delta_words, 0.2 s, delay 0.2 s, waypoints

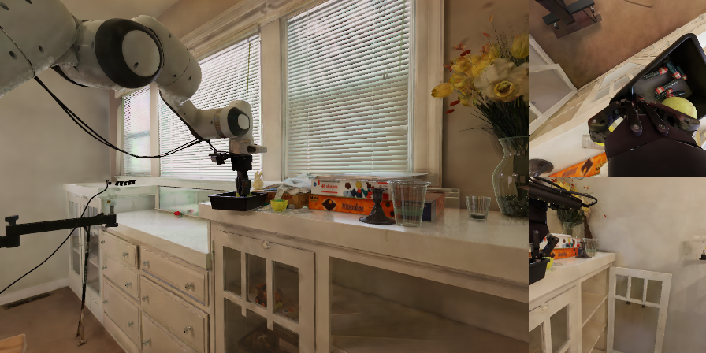R -77 125 907, 2 100 4, -32 -3 95, 13. Camera 152, 0 4 100, 100 1 0

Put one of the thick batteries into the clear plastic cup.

R right 15 up 69 near 5 tipaway 0 close 13
